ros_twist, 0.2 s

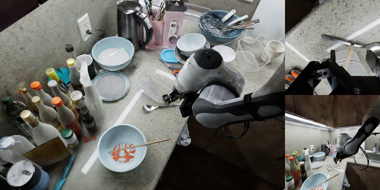R 621 66 98, 25 -4 -97, 13 99 -1, 57. Camera 305 420 790, 49 -30 -82, -53 -85 0

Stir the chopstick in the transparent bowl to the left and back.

twist: {linear: {x: 0.007, y: 0.000, z: -0.066}, angular: {x: 0.01, y: 0.06, z: 0.00}}
gripper: {position: 0.042}
